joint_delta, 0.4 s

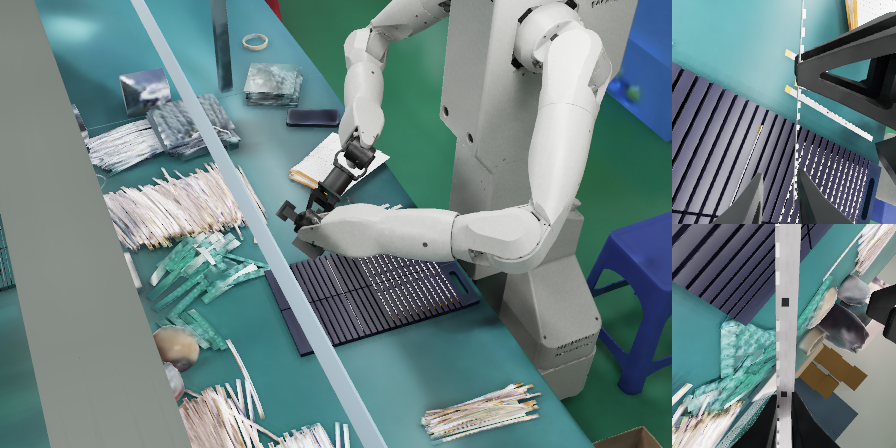R joints -26 -41 65 113 76 -24 44, 528 -13 136, 79 30 -53, 26 62 74, 8. L joints 57 44 -79 -87 47 54 55, 533 68 147, -30 -57 -77, -79 -30 53, 21. Camera 1083 1425 1556, -29 -67 -68, -92 40 0

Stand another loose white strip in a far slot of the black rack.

R497512488502489493516494 L524491453498557476462501
